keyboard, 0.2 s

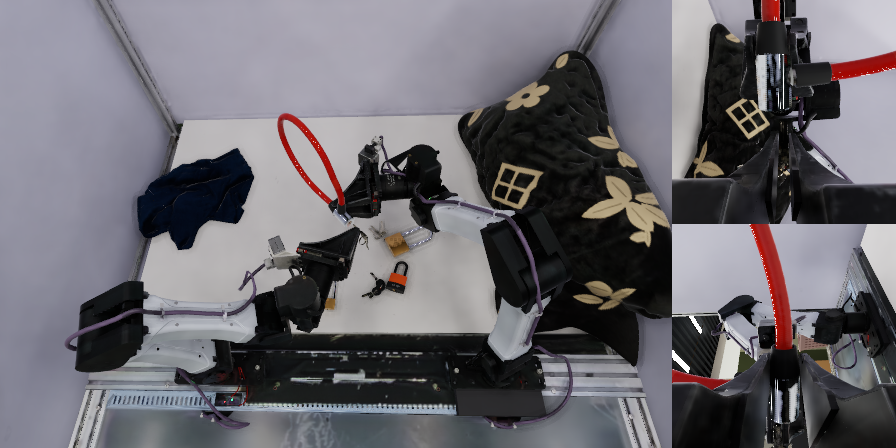R -24 707 452, -100 2 -6, 2 100 -2, 25. L 1 699 378, 28 1 96, 0 -100 1, 8. Camera 965, -4 87 50, 100 4 0

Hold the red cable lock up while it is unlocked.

R> x25 L> f1 x8
